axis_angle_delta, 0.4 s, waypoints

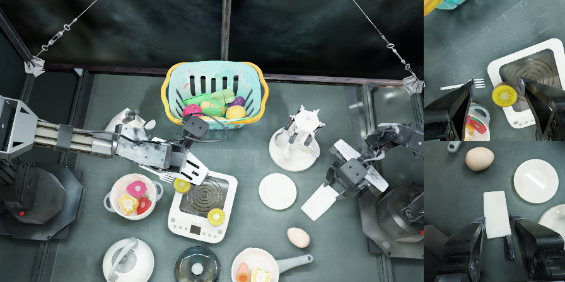R 45 -282 86, -36 46 -81, 74 67 5, 32. L 86 95 93, 27 -14 -95, -49 -87 -2, 61. Camera -258 11 1020, 41 2 -91, 5 -100 0

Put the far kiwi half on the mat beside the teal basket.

right position: 0.0 0.0 0.0; gripper: 3.3
left position: -3.6 0.3 -0.4; rotation: 0.07 0.31 -0.95 10.6; gripper: 6.2
